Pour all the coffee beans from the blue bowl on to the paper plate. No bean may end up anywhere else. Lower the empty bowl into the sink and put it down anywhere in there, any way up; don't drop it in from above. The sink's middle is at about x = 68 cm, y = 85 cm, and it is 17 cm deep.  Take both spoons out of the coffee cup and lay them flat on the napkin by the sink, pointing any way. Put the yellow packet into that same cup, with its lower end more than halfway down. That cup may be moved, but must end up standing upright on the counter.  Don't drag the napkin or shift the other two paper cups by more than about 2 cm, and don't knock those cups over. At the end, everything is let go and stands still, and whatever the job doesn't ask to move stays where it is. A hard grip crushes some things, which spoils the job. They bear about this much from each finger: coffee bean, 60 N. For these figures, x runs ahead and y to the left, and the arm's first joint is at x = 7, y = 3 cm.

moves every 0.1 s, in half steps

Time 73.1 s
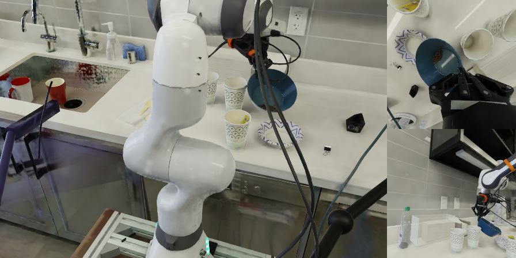C535 R555659552512598513452495588005e499559439

hold
hold
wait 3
R499496496507500503495
R500490492513500504495
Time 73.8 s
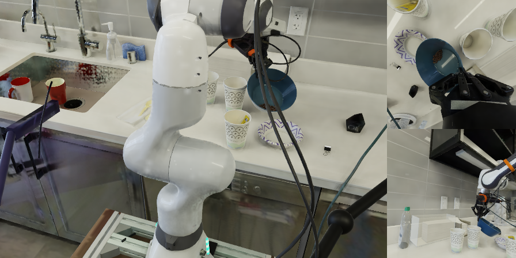C535 R555659553511598514452493588005e499559439

R504480479527500505495
R505474462538500507495
R505468440546500507495
R502464424550498507495
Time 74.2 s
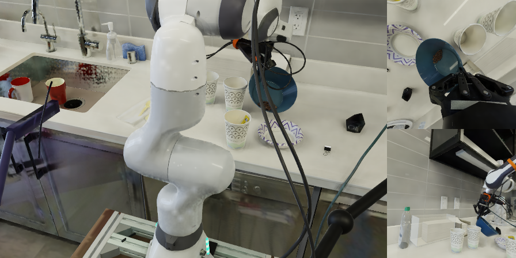C535 R557656553507594532454474585005e499557434

R499468413552498506495
R497472409552500506495
R495480409550500505495
R493486412547500503495
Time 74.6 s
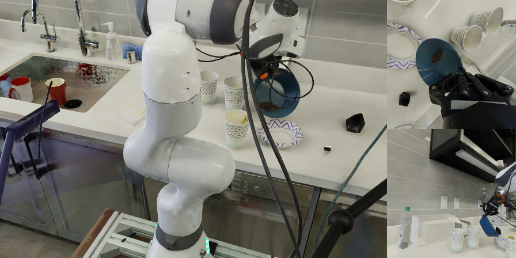C535 R559652545502582557456450575005e495554422

R491486422541500502495
R491486431535500503495
R489484441529498503495
R490482449527498501495
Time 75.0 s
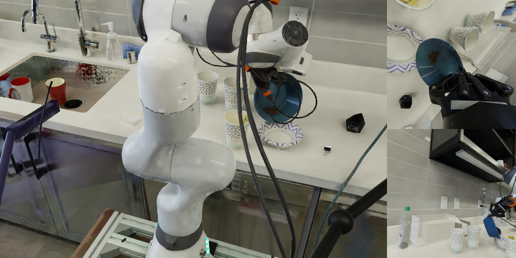C535 R561651537501571571458436564005e494553414

R487484454525498501495
R485484456523498504495
R485486456523498504495
R485486456523496506495
